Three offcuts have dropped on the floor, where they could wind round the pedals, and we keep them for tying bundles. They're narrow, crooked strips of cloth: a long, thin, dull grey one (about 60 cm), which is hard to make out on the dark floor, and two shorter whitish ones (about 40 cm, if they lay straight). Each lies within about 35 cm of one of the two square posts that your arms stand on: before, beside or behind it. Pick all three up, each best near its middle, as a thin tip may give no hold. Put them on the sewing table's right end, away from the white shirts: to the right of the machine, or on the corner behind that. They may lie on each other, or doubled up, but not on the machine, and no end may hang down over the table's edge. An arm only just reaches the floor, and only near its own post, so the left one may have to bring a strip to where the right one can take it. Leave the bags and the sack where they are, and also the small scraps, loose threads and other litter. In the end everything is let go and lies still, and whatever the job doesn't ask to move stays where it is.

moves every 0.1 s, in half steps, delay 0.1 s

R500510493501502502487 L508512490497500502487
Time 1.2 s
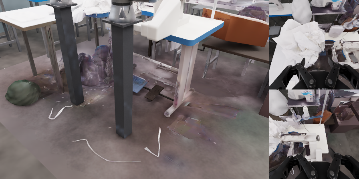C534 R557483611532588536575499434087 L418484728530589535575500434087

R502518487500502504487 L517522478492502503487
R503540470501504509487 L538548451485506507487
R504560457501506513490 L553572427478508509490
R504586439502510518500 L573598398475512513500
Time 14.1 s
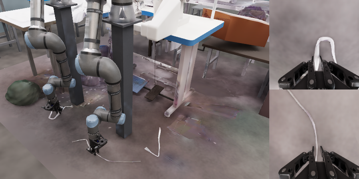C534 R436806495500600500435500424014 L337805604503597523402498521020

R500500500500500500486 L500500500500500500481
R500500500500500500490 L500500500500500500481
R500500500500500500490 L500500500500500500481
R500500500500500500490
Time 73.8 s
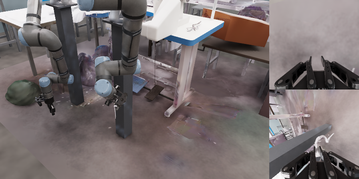C534 R473689506509568572452567443017 L333789581500600499437500578040

R503496498
hold
hold
hold
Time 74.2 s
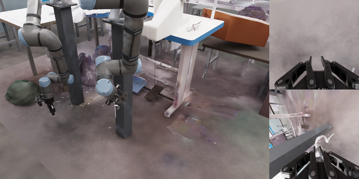C534 R473688506509568573453567443017 L333789581500600499437500578040

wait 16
R509486499502496499490
R517472497503494498490
R539436495507484496490
R559404489507476493490
R584370490512464493490
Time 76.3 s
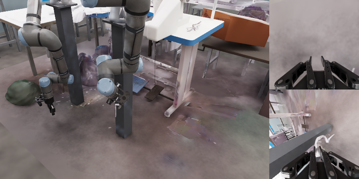C534 R476684506507567574455568442017 L333789581500600499437500578040

R602346493514456492490
R614330502515450493490
R621322509515446493490
R625318519515446493490
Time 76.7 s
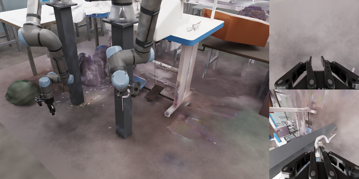C534 R488666505495563578469573439017 L333789581500600499437500578040

R629318526513446494490
R631320536513446494490
R632322543510448494490
R633326551508452495490
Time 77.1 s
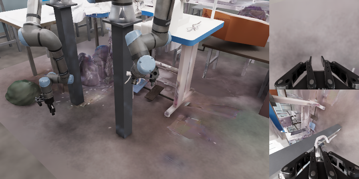C534 R503644508478559578484577438017 L333789581500600499437500578040

R632326557507454493490
R633328566507458493490
R630330572505462492490
R628332581504464491490
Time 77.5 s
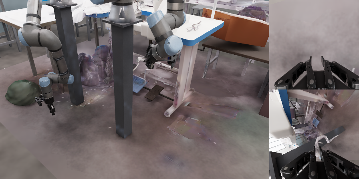C534 R519623514466557575498579439017 L333789581500600499437500578040

R627334586504466491490
R624334593503468489490
R622336598503470489490
R619338605502472487490
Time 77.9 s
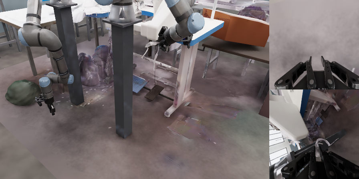C534 R535604525458557570510580441017 L333789581500600499437500578040

R617340609502472487490
R618344615500472486490
R619346619500472486490
R624356623499470484490
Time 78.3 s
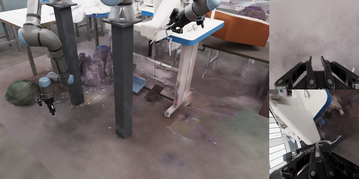C534 R549585537453560565521579443017 L333789581500600499437500578040

R629364627498468482490
R636380632496466482490
R644396637495464480490
R651416644492466479490
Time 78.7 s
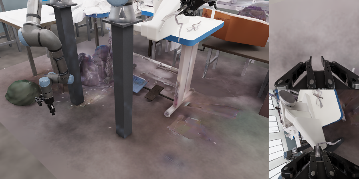C534 R565570552449564558534577445017 L333789581500600499437500578040

R654434649492466479490
R652456657490468480490
R649472664490470480490
R638488676491474482490
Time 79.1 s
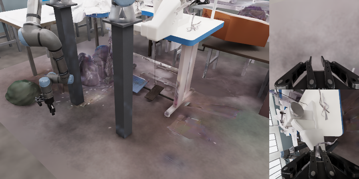C534 R583563570447570548548571448017 L333789581500600499437500578040

R627498685491476482490
R602504698493482485490
R580508709494486490490
R568530708496490493490
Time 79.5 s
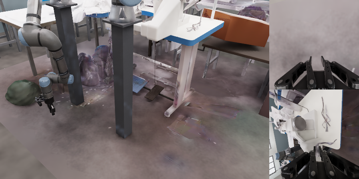C534 R598562591448575541557566451017 L333789581500600499437500578040

R562550706498494497490
R562582687
R563608670
R564626649
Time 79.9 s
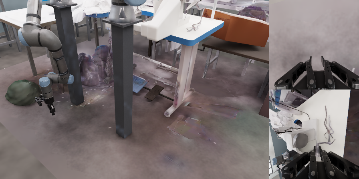C534 R606569615448577539559564452017 L333789581500600499437500578040

R566634633
R565634620
R564628611
R562618603
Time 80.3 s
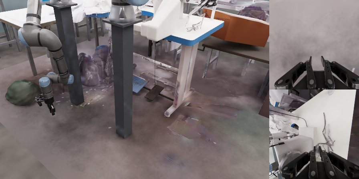C534 R614585630448577539559564452017 L333789581500600499437500578040

R561606599
R558592593
R556580590
R554566584
